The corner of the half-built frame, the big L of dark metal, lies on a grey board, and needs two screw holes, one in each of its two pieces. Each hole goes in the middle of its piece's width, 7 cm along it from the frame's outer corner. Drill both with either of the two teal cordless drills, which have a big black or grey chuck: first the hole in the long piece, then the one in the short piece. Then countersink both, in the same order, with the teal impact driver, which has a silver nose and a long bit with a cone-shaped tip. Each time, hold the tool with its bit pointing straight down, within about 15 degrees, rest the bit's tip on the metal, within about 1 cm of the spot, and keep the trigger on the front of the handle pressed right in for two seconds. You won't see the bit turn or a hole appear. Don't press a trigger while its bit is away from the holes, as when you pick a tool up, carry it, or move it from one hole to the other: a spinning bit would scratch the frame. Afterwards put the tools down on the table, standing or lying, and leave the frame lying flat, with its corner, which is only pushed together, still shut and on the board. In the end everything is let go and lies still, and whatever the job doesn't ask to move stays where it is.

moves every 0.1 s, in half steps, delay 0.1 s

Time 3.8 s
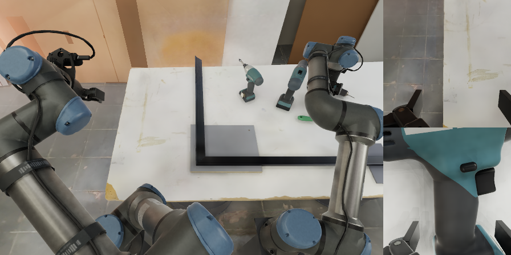C556 R674740468494596472570484431087 L409640377497588548600503502088

R498500500500500500460
R500500500500500500460
R500500500500500500460
R500498502502498500460
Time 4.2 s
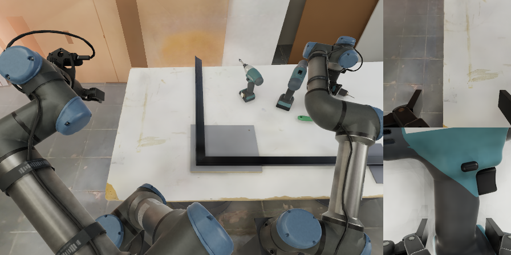C556 R674740468494596471570483431061 L409640377497588548600503502088

R500498500500500500460
R500498500500500500460
R500498500500500498460
R500502500500500500460
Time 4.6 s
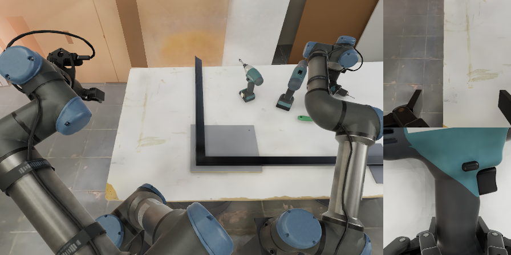C556 R674740468494596471570483431046 L409640377497588548600503502088

R500492500
R500484500
R502478500502500498490
R504470499503498495490
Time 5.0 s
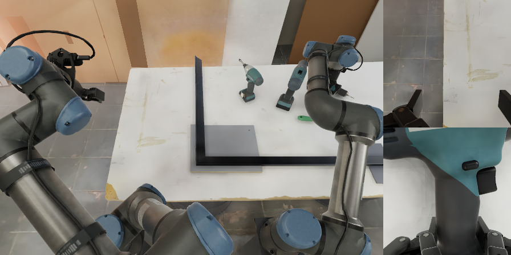C556 R674739468494596471570484431046 L409640377497588548600503502088

R504464501507498493490
R502462502509498491490
R503462504512498488490
R502462502514496488490
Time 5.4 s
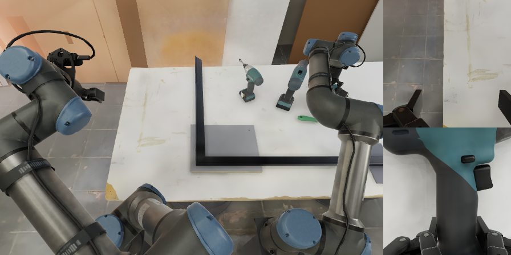C556 R674734468499597475570483431046 L409640377497588548600503502088

R503462504516496485490
R502462502516496485490
R503462504516498483490
R504462501516496485490
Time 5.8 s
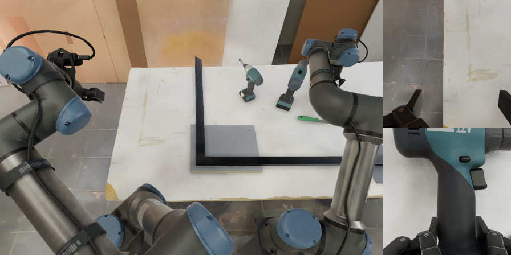C556 R675728469508598484571484431046 L409640377497588548600503502088

R505462503516496483490
R505462503516496483490
R501474504511498490490
R500486502505500495490
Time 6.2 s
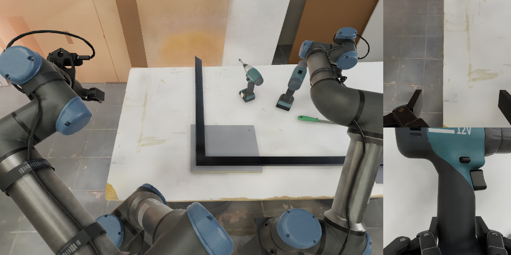C556 R675722469517598493571483431046 L409640377497588548600503502088

R500496502
R502496500
R502496500
R502496500
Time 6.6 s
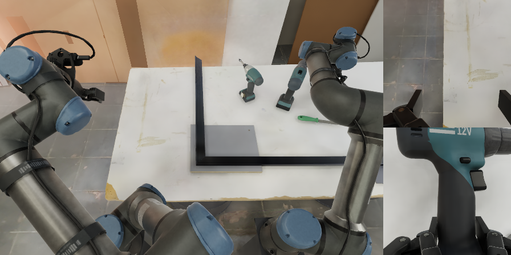C556 R675721469518598494570483431046 L409640377497588548600503502088

R502496502
R502496500
hold
hold
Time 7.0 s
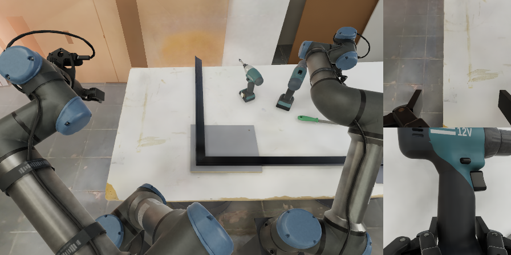C556 R675721469518598495570483431046 L409640377497588548600503502088

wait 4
R495498497500502502490
R483490484502508502490
R465480467505518503490
R447468445507528505490
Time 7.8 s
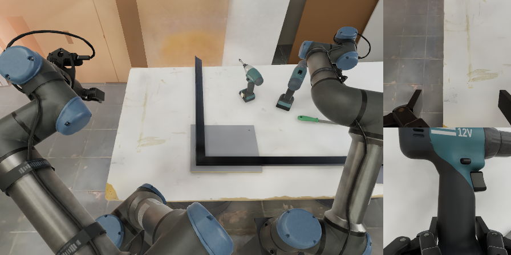C556 R674720467518598495568484429046 L409640377497588548600503502088

R430464428507536507490
R421462409507542509490
R413464396507546509490
R409468383508550511490
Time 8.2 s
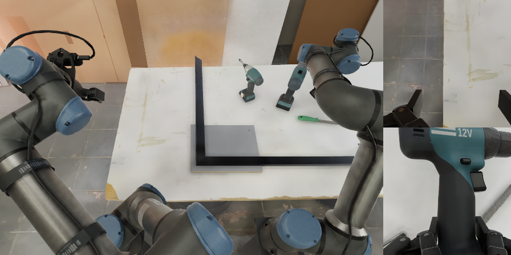C556 R662714453512599496550490414046 L409640377497588548600503502088

R407476373506550511490
R411486370506550511490
R420494373504546510490
R427500382503542508490
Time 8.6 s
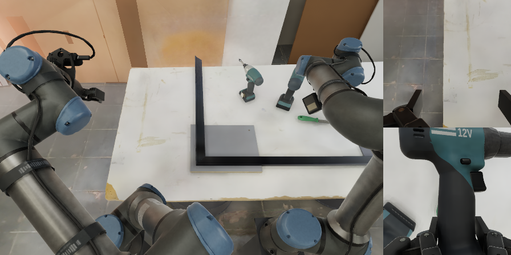C556 R646710430504600497521496402046 L409640377497588548600503502088

R440504398501534508490
R454506422501526506490
R472504452501516504490
R487502480500506502490
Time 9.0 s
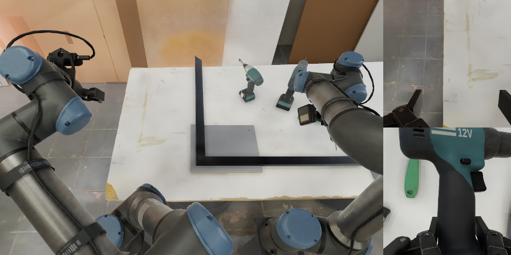C556 R636710412500600498500498400046 L409640377497588548600503502088

R495502497
hold
hold
hold
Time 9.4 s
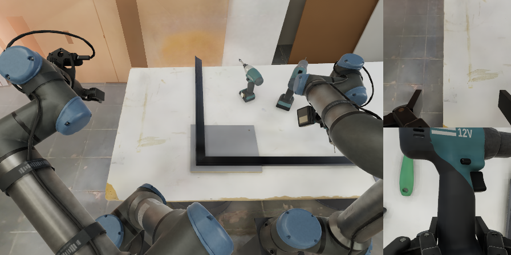C556 R635710411499600498499498400046 L409640377497588548600503502088

R494502501
R482502501497500496490
R464502502497500494490
R443504499494500489490
R427502497494500487490
R412502495493500483490
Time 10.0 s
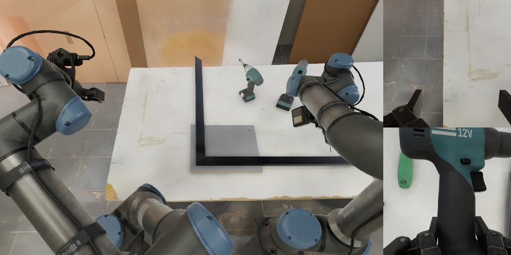C556 R627711411504600496498496400046 L409640377497588548600503502088

R402502493497500480490
R391502489498500476490
R382500484502498471490
R378496481505498469490
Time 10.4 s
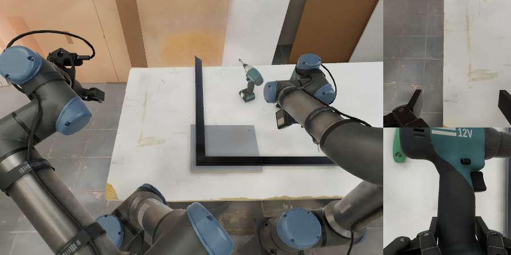C556 R609711410517598494498494400046 L409640377497588548600503502088

R377494475511496468490
R376492471517494469490
R375492467521492468490
R375488465528492471490
